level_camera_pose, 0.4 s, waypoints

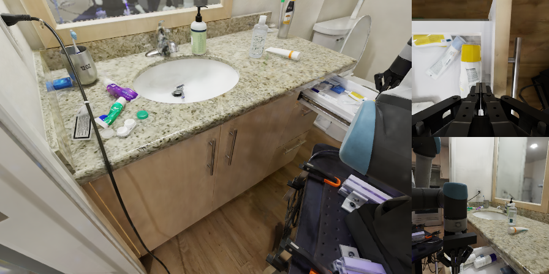R 685 416 646, 0 100 0, 55 0 -83, 1. Camera 377, 2 71 70, 100 -3 0
R671604411500600500555500417001

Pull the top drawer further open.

R676604404500600500555500417000
